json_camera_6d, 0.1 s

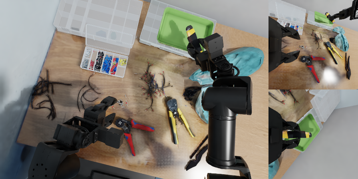R 258 -200 786, -14 -65 75, 91 -38 -15, 32. L -79 73 739, 39 -22 89, -15 94 29, 53. Camera 843, 10 -15 -98
{"right": {"position": [0.258, -0.200, 0.786], "rotation": [-0.379, -0.664, -0.645, 0.914, -0.376, -0.150], "gripper": 0.032}, "left": {"position": [-0.079, 0.073, 0.739], "rotation": [0.906, 0.252, -0.339, -0.152, 0.943, 0.295], "gripper": 0.053}}

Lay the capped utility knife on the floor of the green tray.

{"right": {"position": [0.276, -0.211, 0.792], "rotation": [-0.359, -0.686, -0.632, 0.927, -0.340, -0.157], "gripper": 0.000}, "left": {"position": [-0.079, 0.073, 0.739], "rotation": [0.907, 0.252, -0.339, -0.152, 0.944, 0.294], "gripper": 0.054}}
